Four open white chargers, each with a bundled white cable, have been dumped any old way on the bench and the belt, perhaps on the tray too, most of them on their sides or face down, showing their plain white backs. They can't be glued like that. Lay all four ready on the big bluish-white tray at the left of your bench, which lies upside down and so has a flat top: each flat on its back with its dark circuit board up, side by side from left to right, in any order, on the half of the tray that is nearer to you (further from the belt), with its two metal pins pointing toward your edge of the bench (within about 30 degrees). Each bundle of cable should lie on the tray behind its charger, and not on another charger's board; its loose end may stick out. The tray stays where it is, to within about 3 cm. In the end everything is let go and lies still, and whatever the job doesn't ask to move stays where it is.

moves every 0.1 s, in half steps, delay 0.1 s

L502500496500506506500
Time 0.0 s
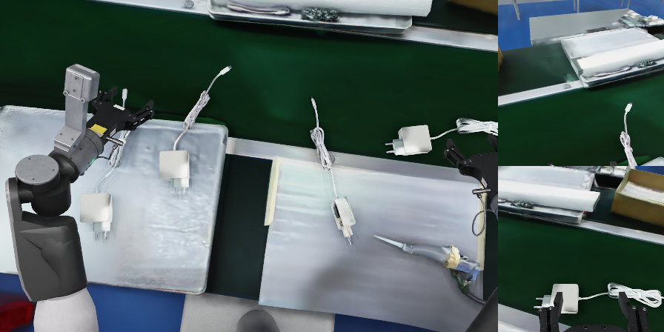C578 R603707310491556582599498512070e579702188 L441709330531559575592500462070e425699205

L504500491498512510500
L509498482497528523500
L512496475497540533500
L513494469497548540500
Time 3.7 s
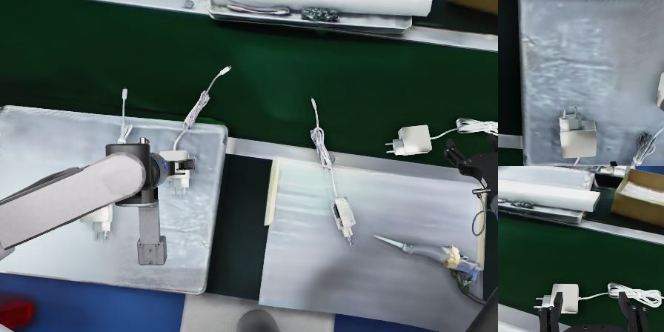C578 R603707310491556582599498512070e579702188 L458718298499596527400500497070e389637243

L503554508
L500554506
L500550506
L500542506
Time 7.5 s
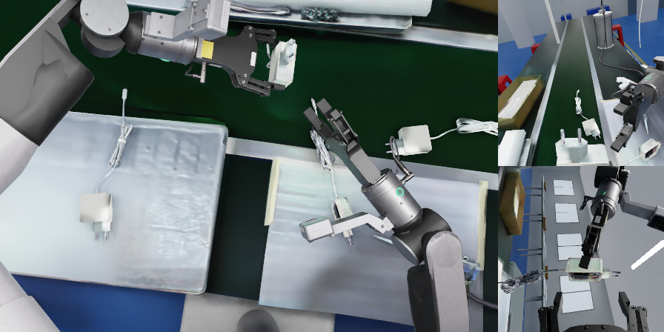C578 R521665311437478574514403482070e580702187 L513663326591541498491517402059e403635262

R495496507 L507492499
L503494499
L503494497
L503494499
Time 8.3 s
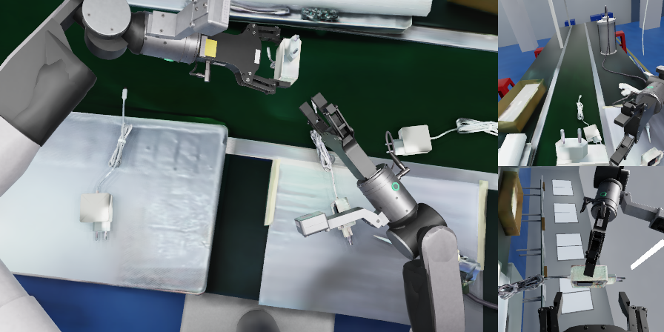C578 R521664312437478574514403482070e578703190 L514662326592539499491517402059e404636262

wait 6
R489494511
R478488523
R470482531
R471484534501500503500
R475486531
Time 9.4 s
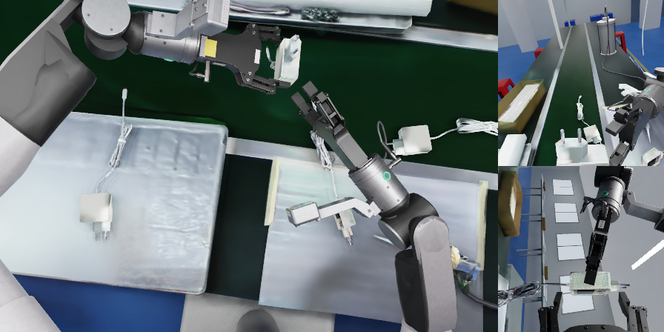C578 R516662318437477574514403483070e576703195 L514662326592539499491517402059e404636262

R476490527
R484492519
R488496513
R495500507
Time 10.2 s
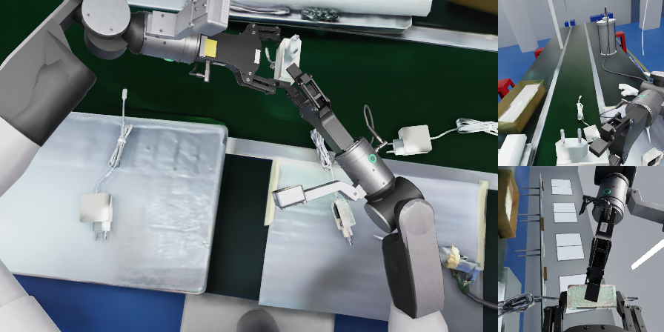C578 R512661322437477574515403482059e574703201 L514661326592539499491517402059e404636262

R500500500500500500460
R500500500500500500460
hold
hold
L500500500499500502514
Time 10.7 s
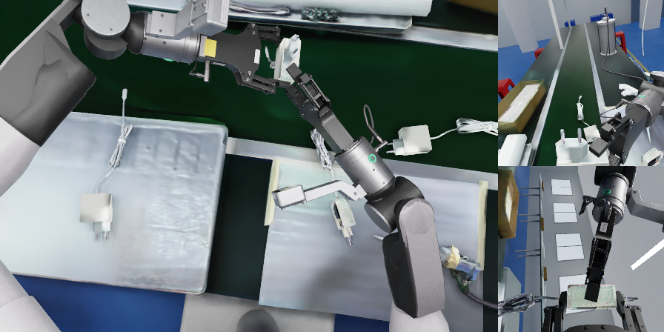C578 R512661322437477574514403482059e574703201 L514661326592539499491517402059e404636262

L500500500499500502512
L494498500500500500510
L487496501
R499500493503498499490 L462492498502498501500
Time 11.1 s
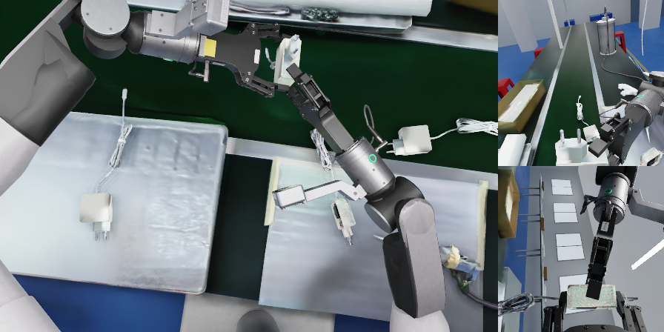C578 R512661323437477574514403483059e575703201 L513661326592539498491517402069e402636260

R499502487504498495490 L443488496506498500500
R473510470509492482490 L417500486518498503500
R450512454517488470490 L404518476528498505500
R416518442523480455490 L392542458536500512500
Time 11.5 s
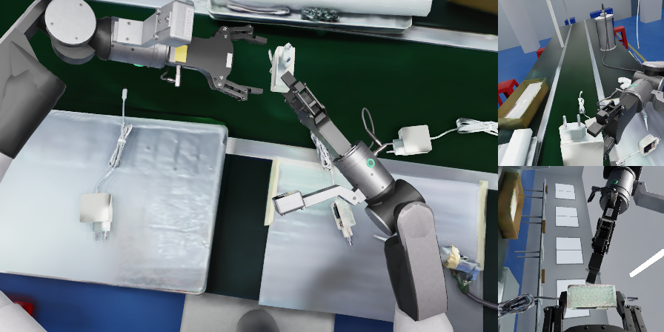C578 R509663319433480571506403478059e577703201 L501661324591540502491526404069e396635253

R395522435526476446490 L389560448540502518500
R390526431529474440490 L389564439539508527500
R394528427528472438490 L389564438538512535500
R401536425526472437490 L392562437534518540500
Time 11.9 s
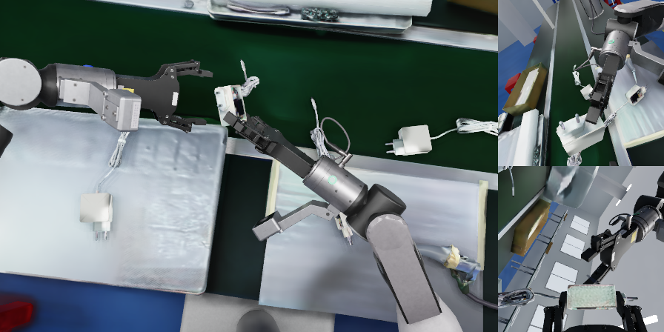C578 R489670306418499557473412460059e582700206 L479672314584552512480551416069e385634235

R408540424528472438490 L395562434530522543500
R420550422527468440490e508474575 L396558436529526546500
R426552422524466441490e499470582 L397556434523532548500
R443562427527464440490 L400552438518538551500
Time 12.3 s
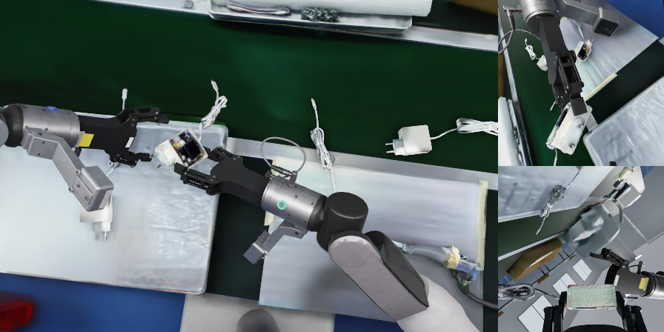C578 R470684289415534539448443437059e584695220 L454687298562577511443554438069e381632219

R450564426528462442490 L403548441516540552500
R470574436528460447490 L408542445514542551500
R482578439529456449490e515428590 L410538446509544551500
R500586452529460456490e532416586 L416532451506544548500
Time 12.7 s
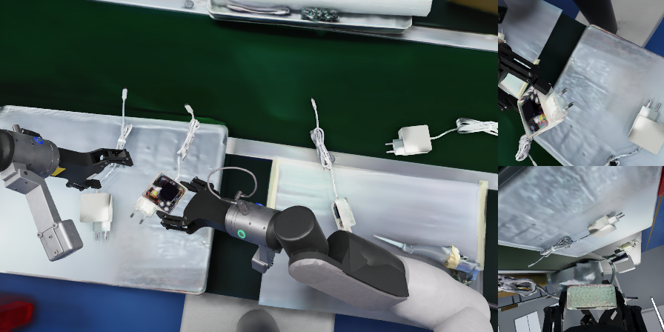C578 R463699274423560525454477414059e584688234 L434697286531595504411530466069e380631213

R512588464531462461490 L425528456503544545500e500482489
R514592471522474472490 L439534464500536537500e500480496
R509592473513484484490 L451546467496528531500
R505586476505494493490e510484508 L470560477497518518500
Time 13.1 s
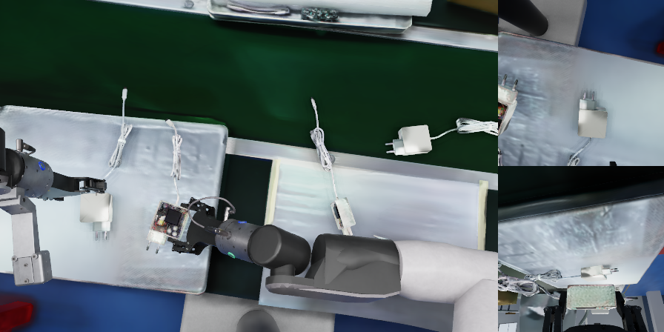C578 R464714268431569521469499405059e587678244 L422703280506600501401506489069e380629211

R504578480e507492503 L488568487499510508500
R503562488 L496556490
R500550489 L501540492
R500532489 L501520498
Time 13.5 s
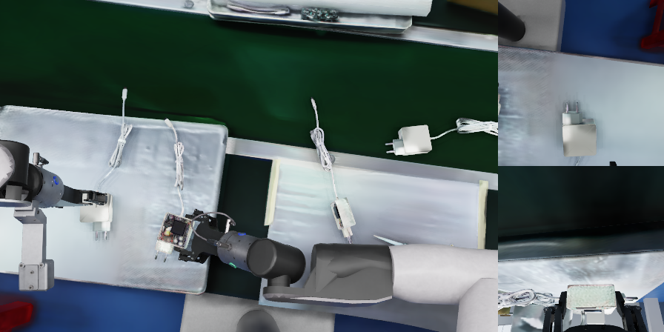C578 R465728265432570522470501405059e588677244 L419714278500600501400500496069e380629212

R499520491 L499508497
R497508497498500499514
R498504499498500499513
R498502499500500500511
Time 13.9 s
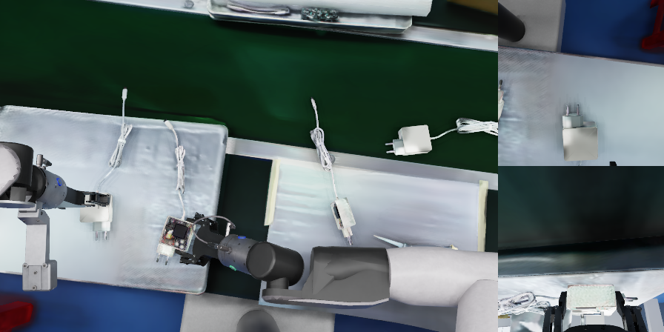C578 R465732264433571521470500405063e588678243 L419715278500600500400500496069e380629212

hold
hold
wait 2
R503494499 L500518500
R503490499 L503534499500504500500
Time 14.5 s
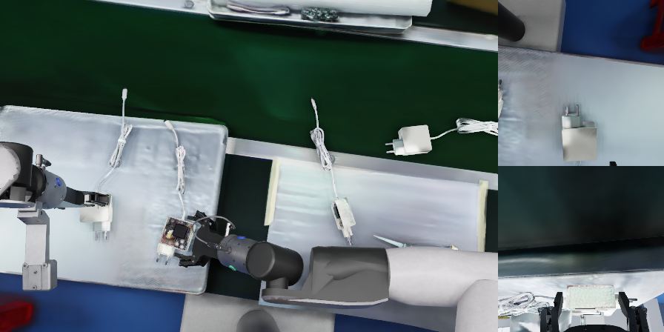C578 R465732264433571521470500404070e588678243 L419716278500600501400500496069e380629213

R507482499 L505548493
R509476499 L504552495
R511468500 L502552494
R511462500 L502550496
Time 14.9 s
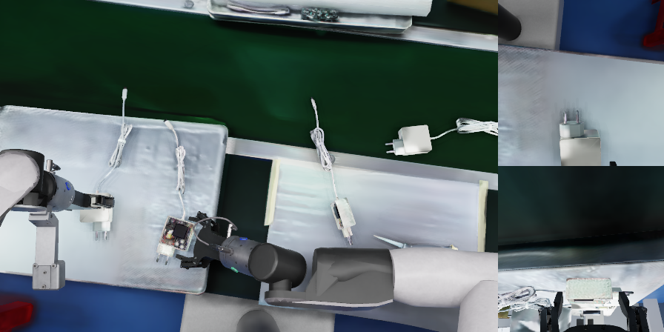C578 R466728263433571521470500404070e590677243 L419726278500600501400500498069e380631215

R508448501 L502542496
R508434501 L502534496
R503440503 L502524496
R500452504e502474520 L501518498
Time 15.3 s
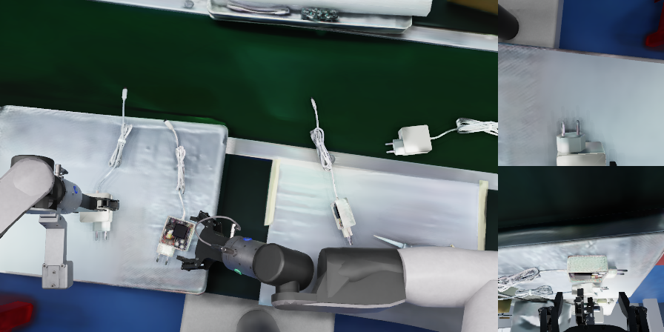C578 R468718263433571521470500405070e591675244 L419733277500600500400500498069e380632218

R499474502e502472520 L503508499
R498488504 L503504499
L502502501500502500460
L502502501500502500460
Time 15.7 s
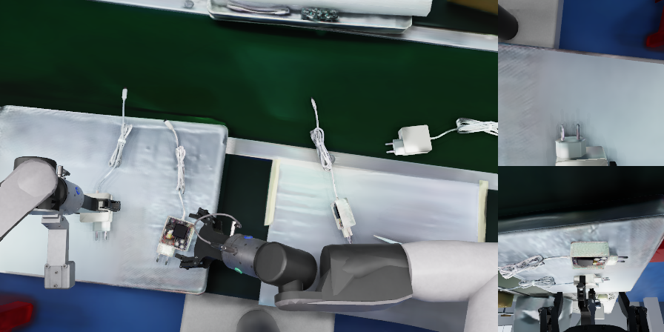C578 R468715263433571521470500405070e591672246 L419734277500600500400500498058e380632218

Re503486508 L502500501500502500460
Re503486508 L501500498500500500460
L501500498500500500460
hold
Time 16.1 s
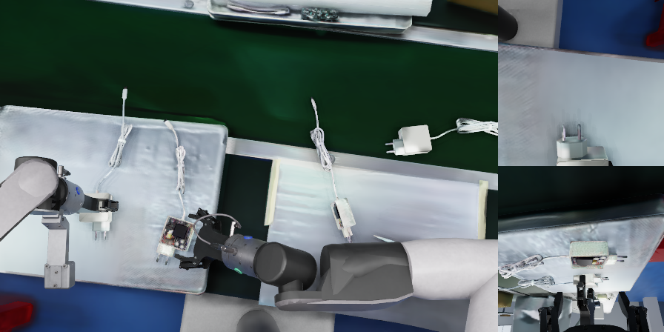C578 R468715263433571521470500405070e591671247 L419734277500600500400500498059e380632218

hold
L500494500
L500486500
L504464502499500497490
L507444505
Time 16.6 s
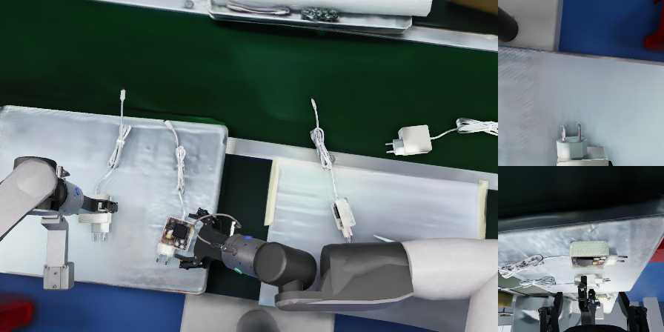C578 R468715263433571521470500405070e592670247 L420732276501600499400501498059e380632217

R507496505497500507500e519482501 L522428515498492484490
R511490509494502515500e536480491 L539420520494486472490
R533482524487508527500 L551418534492478462490
R542472530479510541500 L565418537487472452490
